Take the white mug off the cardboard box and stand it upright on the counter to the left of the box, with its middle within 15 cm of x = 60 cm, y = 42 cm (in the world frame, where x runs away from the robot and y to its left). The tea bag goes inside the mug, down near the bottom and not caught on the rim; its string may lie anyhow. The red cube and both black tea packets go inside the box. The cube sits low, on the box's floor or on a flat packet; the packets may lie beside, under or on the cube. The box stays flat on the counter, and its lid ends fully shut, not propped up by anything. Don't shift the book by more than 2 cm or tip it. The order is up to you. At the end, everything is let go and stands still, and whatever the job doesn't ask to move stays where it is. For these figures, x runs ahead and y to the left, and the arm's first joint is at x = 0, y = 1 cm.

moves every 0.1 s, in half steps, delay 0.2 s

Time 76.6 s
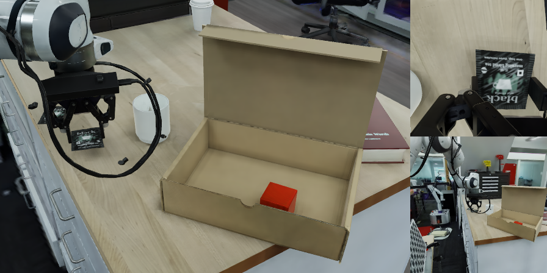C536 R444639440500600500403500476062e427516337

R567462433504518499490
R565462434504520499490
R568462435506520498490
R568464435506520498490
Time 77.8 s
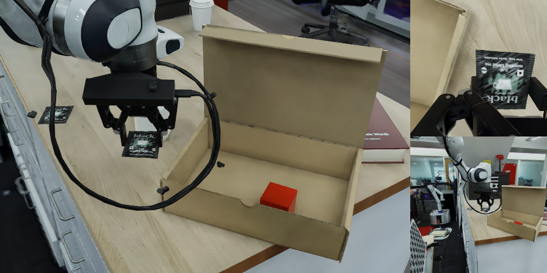C536 R478624414501600507400501507062e428503317

R586490467506522498490
R588494472506522500490
R588510479504522501490
R590522484504522501490
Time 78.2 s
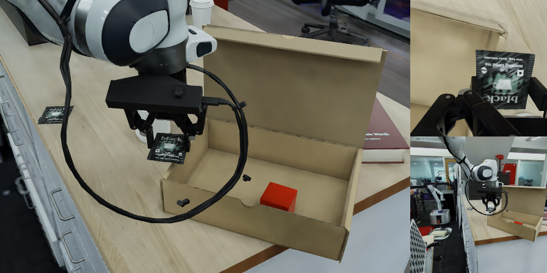C536 R493621407503600509402501520062e430503314

R591534492504522501490
R587556505504520501490
R579574514504518501490
R571582519504516499490
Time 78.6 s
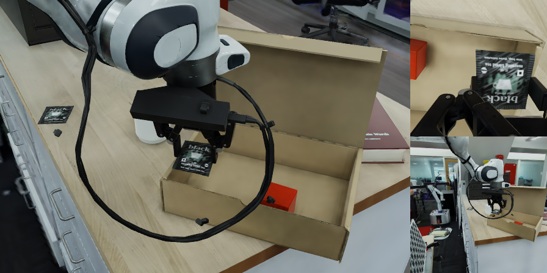C536 R503623402504599511404500529062e433504314

R553570523502512499490
R539564524502510499490
R526556525500508500490
R520550525500506500490
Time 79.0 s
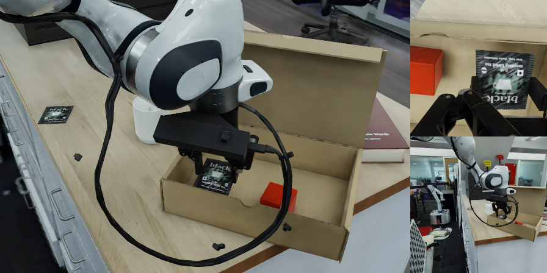C536 R510633402505599512406500534062e438508318

R518546521500506500490
R518540521500506500490
R516536520500506500490
R516532520500506500490
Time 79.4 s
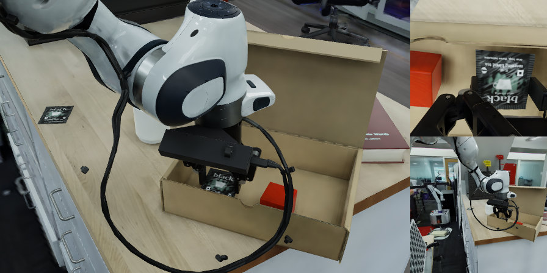C536 R511639402505599512406500534062e441510321

R516530520500506500490
R516530520500506500490
R517530517500506500490
R515526518500506500490
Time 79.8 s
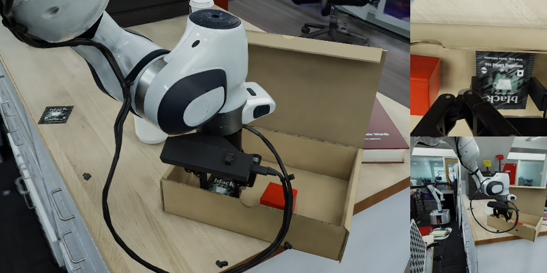C536 R511642402505599512406500535062e443512322

R515520518
R515514518
R513512519
R512510517
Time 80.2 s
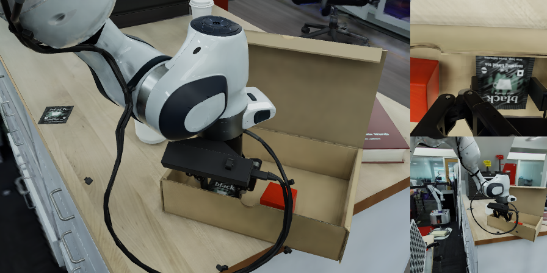C536 R512644402505599512406500535062e443513323

R512512517
R510512516
R508510510
R505506507
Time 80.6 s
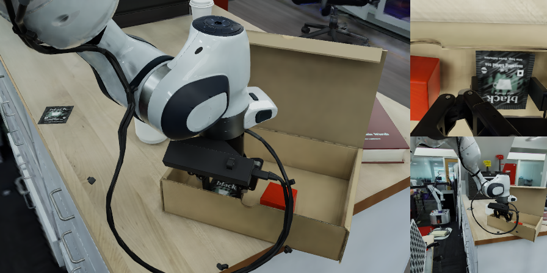C536 R513644404505599513407500537062e444514323

hold
hold
R497496497
R496496495
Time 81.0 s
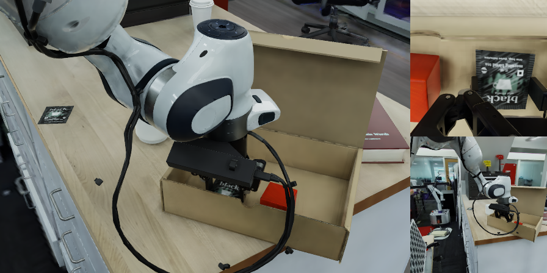C536 R514646405505599513407500538062e445515325

R496496495
R497496492
R497496492
R497496492
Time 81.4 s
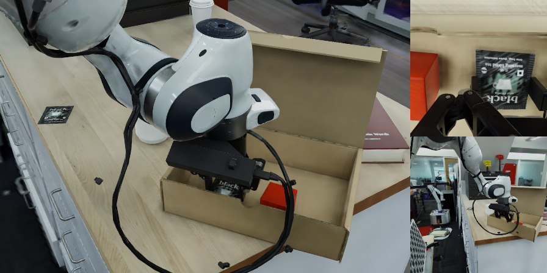C536 R514646405505599513407500537062e445515325

R496496495
R496496495
R496496495
R496498495500500500516
R496498495500500500516
R495500493500500500516
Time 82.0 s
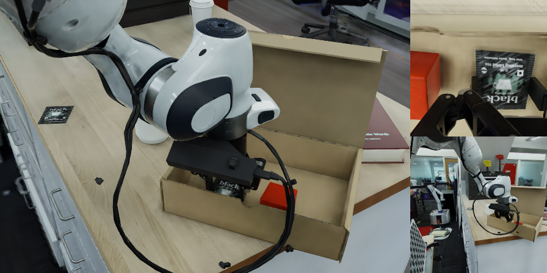C536 R514645405505599513407500537062e445515325

R496500495500500500511
R497500497
hold
hold
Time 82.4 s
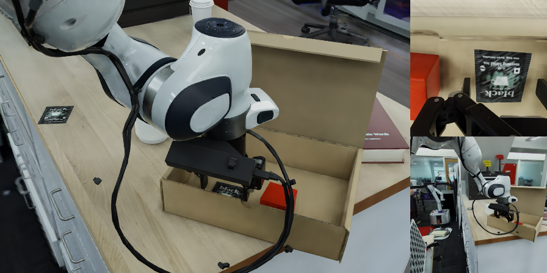C536 R513645404505599512407500537078e445515324

hold
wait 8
R501470502
R498440501
R480402503500498500500
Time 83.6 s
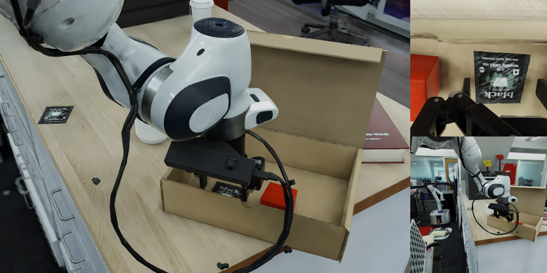C536 R513645404505599512407500537078e444514323

R456374501497496503500
R417374507495492504500
R390384513493490505500
R379420519493490505500
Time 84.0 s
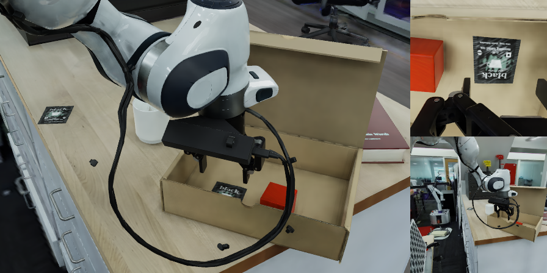C536 R509628407506599513406501535078e438508319

R382452522493492505500
R393476522492492503500
R428492511492494503500
R434498518494494502500
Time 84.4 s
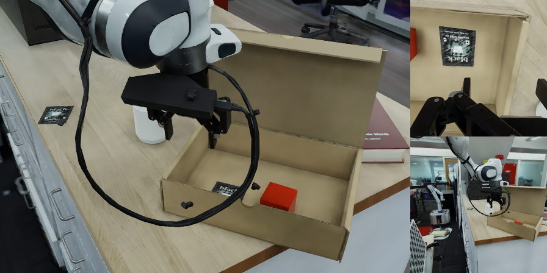C536 R494619412505599512405501531078e430503315

R432500525495494504500
R423500534495494504500
R437500527495496504500
R436502534492494503500
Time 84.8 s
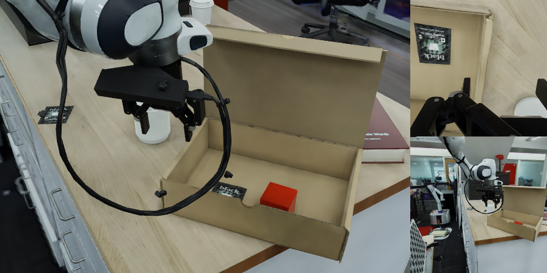C536 R484619416504599511404501529078e427503316

R435506538492494503500
R429508549492492503500
R446508543495494504500
R446514551495494504500
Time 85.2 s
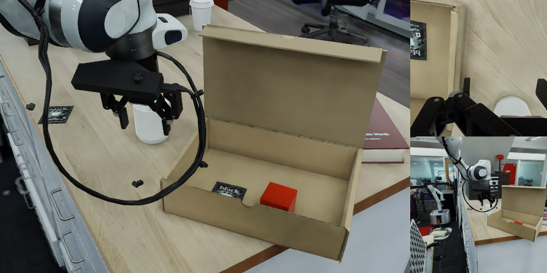C536 R474620421504599510403502526078e426503317

R449518559493494505500
R442522570492492503500
R454520559492494503500
R451522565493494505500
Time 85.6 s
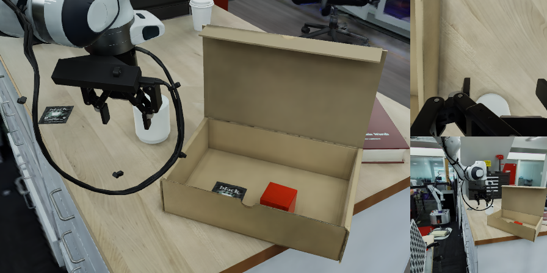C536 R465621427504599509403502522078e425504320

R450524567493494505500
R444524574493492505500
R456522561492494503500
R453524564492494503500
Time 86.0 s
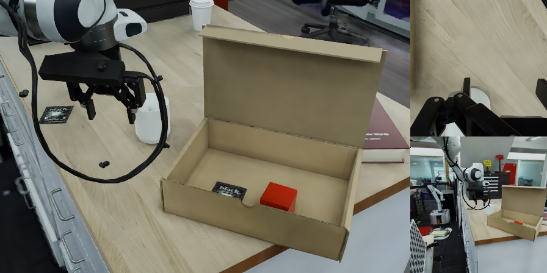C536 R456623434503600508402502519078e425507325

R450526567492494503500
R443528576492494503500
R455524563493496505500
R452528566493494505505
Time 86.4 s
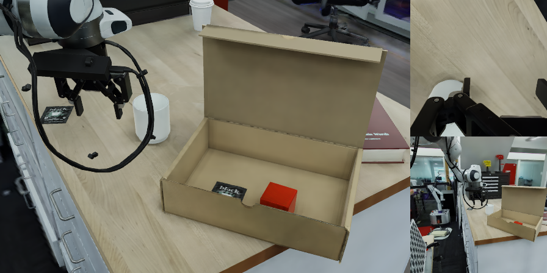C536 R448625442503600507401502516078e424510330

R451530569492494503505
R445532576492494503500
R455528563492494503500
R451530565492494503500
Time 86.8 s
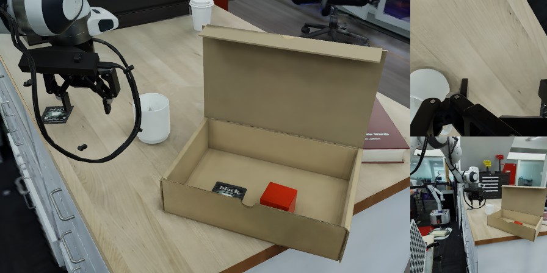C536 R439628451502600506401502512083e424515337

R450532567492494503500
R443534576492494503500
R455530563492496503500
R451532565492494503500
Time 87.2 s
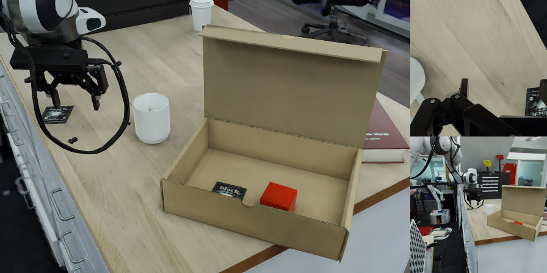C536 R433631457502600505400502509083e423520343

R448534568492494503500
R440534575492494503500
R452530562492496503500
R450534563492496503500
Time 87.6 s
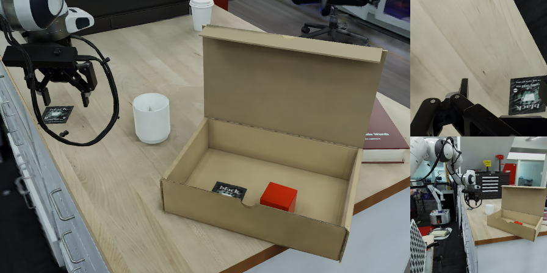C536 R423634466502600503400501506083e420528350

R455536559492496503500
R457534558494496502500
R460534555494496502500
R469530543494496502500
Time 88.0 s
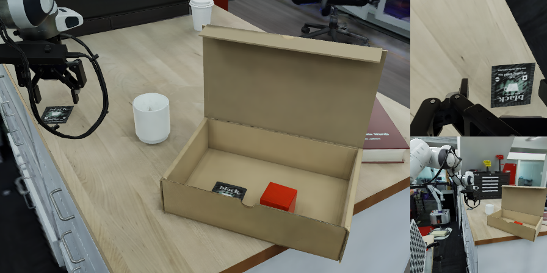C536 R417636472501600502400501504083e418535355

R478534534494498502500
R486536526
R490536521
R493534515
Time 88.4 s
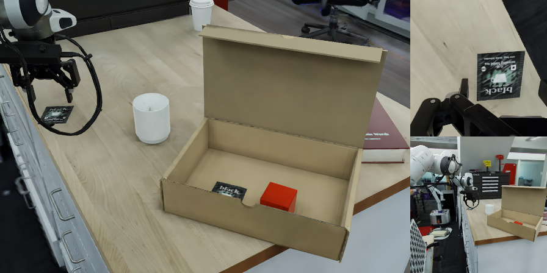C536 R413639477501600502400501502083e416542358

R492532514
R491532512
R491530510494498502500
R493528509
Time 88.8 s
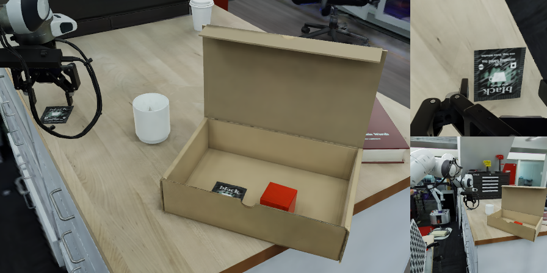C536 R412642478501600502400500502083e416546360

R494522506
R496518506
R497514503
R496512501
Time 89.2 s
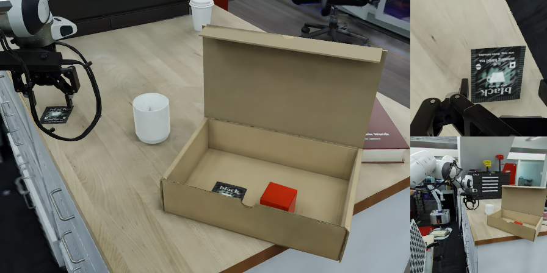C536 R412644479500600501400500502083e415548361

R498512501
R498514501
R497512503
R498508507
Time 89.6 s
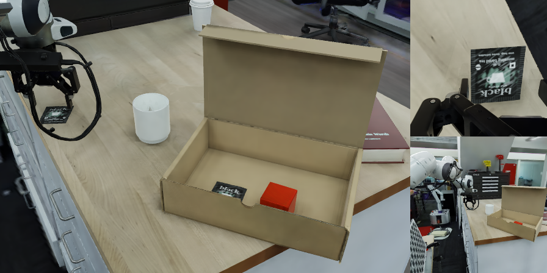C536 R411645479500600500400500503083e415549361

R500502506
R501496504
R501494502
R500494500
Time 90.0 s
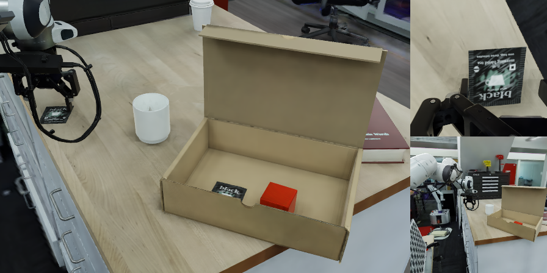C536 R411647479500600499400500502083e415552362

hold
hold
R499500496
R499500496
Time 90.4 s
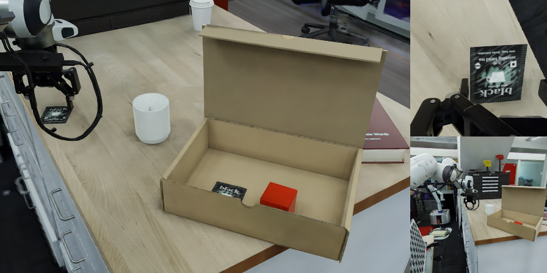C536 R411646480500600499400500501083e415552362

R499500496
R499500496
R499500496
R504506492
R507508489
R510512488
R511510490
R508512493
R505514496
R504514499
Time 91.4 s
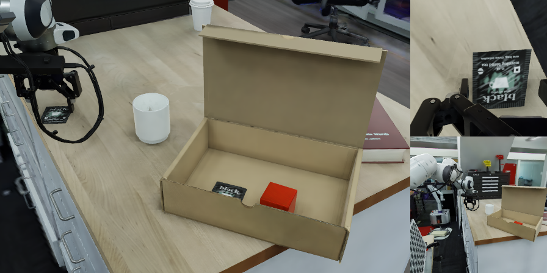C536 R412648478501600498400501501083e415552362

R503510501
R503506503
R502504506505502502500
R502504506505502502500
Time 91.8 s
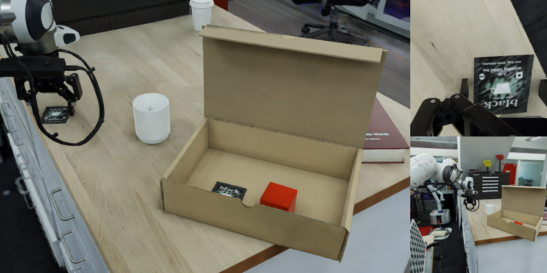C536 R413649477501600497400501501083e415552362

R501502504
hold
hold
R497496497
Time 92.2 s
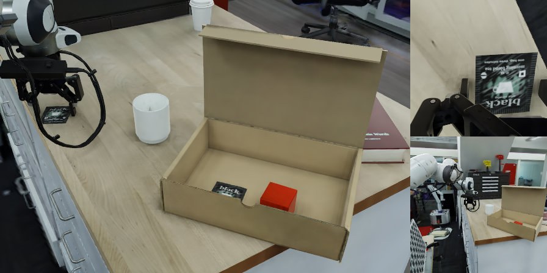C536 R413650478500600499400500502083e415552362

R497494497
R497494497
R497496497
hold
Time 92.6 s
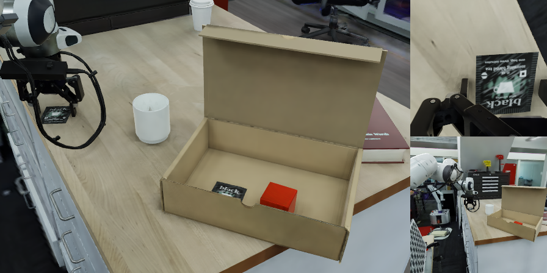C536 R413650478500600499400500502083e416551362

hold
hold
hold
hold
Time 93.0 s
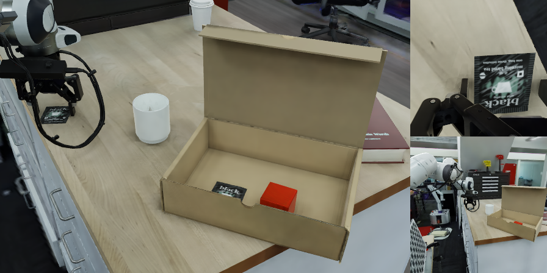C536 R413649478500600499400500502083e416551362

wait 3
R501502502
R501502502500500500460
R501502502500500500460
R501502502500500500460
R500500500500500500460
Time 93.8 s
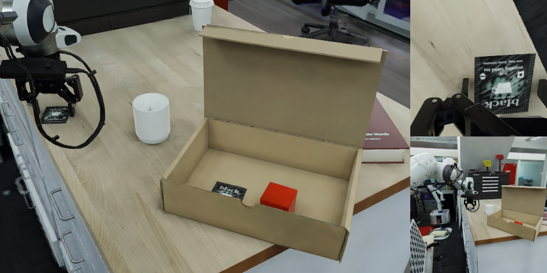C536 R413649478500600499400500502072e416551362

R499504498500500500460
R499504498500500500460
R499504498500500500460
R497504499
